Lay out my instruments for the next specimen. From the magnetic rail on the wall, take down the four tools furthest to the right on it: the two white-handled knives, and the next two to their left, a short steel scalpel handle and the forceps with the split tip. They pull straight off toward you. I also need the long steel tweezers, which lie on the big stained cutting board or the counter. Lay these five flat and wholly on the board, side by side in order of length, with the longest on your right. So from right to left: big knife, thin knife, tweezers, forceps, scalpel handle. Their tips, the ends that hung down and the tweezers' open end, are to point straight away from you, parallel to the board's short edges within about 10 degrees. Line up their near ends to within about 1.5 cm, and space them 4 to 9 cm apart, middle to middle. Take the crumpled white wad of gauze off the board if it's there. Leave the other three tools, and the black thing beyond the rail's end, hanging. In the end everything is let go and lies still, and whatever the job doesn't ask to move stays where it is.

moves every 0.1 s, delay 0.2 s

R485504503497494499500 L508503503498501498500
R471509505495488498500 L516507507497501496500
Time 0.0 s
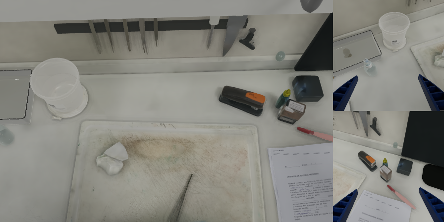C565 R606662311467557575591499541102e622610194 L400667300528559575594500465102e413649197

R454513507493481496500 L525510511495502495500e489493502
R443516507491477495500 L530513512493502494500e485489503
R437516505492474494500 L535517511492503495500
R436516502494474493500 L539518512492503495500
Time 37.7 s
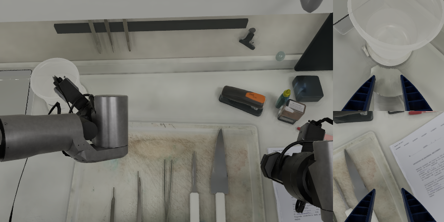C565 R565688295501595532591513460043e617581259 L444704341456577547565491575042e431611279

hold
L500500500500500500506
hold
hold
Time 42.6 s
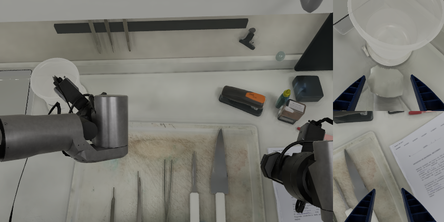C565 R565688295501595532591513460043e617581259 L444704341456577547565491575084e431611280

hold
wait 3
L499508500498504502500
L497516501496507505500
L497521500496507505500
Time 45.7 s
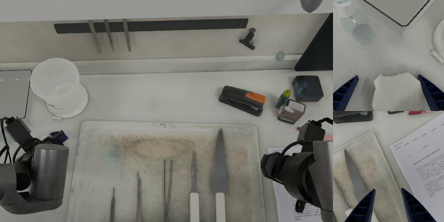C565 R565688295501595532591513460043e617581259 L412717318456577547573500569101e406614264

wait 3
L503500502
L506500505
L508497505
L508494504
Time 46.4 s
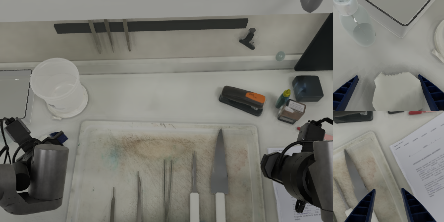C565 R565688295501595532591513460043e617581259 L412717318456577547573500569101e406614264

L509487499
L511480495
L512470490
L514463487
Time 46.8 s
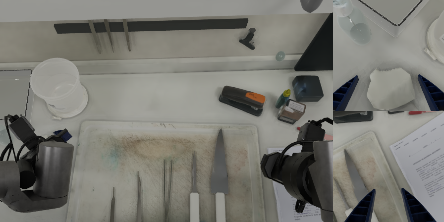C565 R565688295501595532591513460043e617581259 L415713318456577547573500568101e406612265

L515461487
L514462488
L511472492
L508481496
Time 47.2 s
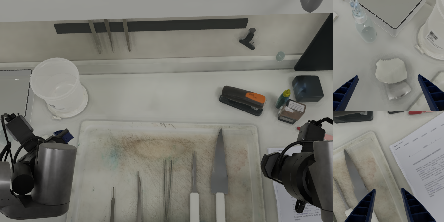C565 R565688295501595532591513460043e617581259 L421699312456577546573500569101e403605264

L503490498e503489504
L501496500e503492504
hold
hold
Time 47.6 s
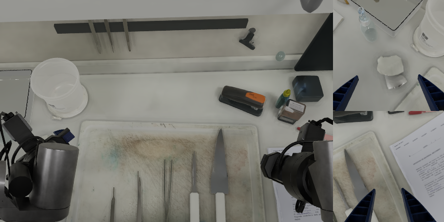C565 R565688295501595532591513460043e617581259 L423692311456577547573500569101e403600265

hold
hold
hold
hold
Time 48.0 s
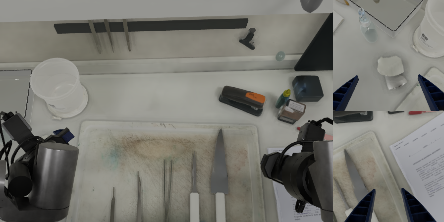C565 R565688295501595532591513460043e617581259 L423692311456577547573500569101e403600265

hold
hold
hold
hold
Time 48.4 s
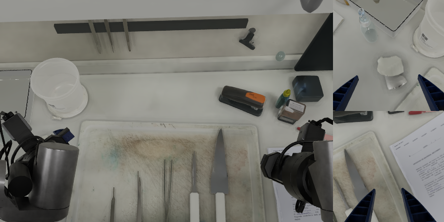C565 R565688295501595532591513460043e617581259 L423692311456577547573500569101e403600265

hold
hold
hold
hold
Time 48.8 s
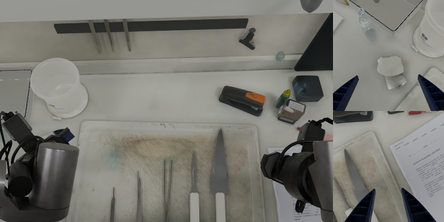C565 R565688295501595532591513460043e617581259 L423692311456577547573500569101e403600265

done
